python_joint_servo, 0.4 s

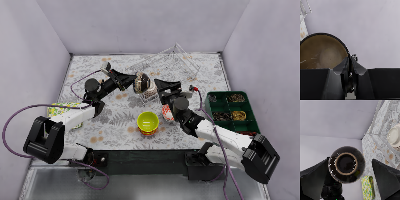R joints 47 63 30 30 31 83, 300 -69 257, 96 27 -4, 0 -17 -99, 85. L joints -21 81 39 54 33 -93, 323 47 299, 58 -80 16, -15 9 98, 6. Camera -127 -29 888, 48 1 -88, -1 -100 -1
right.servo_j([0.817, 1.101, 0.527, 0.521, 0.547, 1.446])
right.gripper.move(0.085)
left.servo_j([-0.375, 1.419, 0.674, 0.939, 0.572, -1.615])
left.gripper.move(0.006)

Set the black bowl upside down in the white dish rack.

right.gripper.move(0.086)
left.servo_j([-0.376, 1.416, 0.667, 0.928, 0.568, -1.611])
left.gripper.move(0.000)
